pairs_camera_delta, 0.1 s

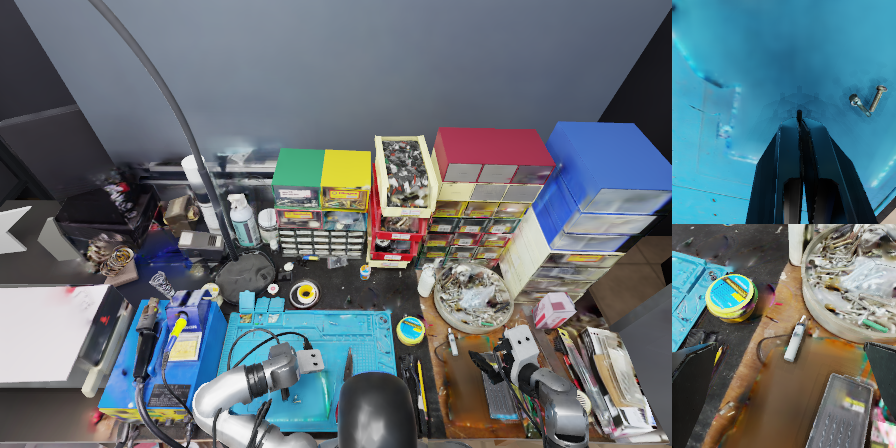R 340 277 781, -34 -18 92, 93 -23 30, 82. L -117 392 866, -1 66 75, 29 72 -63, 1. Camera 935, 0 -65 -76

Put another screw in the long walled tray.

R: position x=+0 y=+0 z=+0 | L: position x=+4 y=-18 z=-9 rotation rx=+0.1 ry=-0.5 rz=+0.0 grip=-1
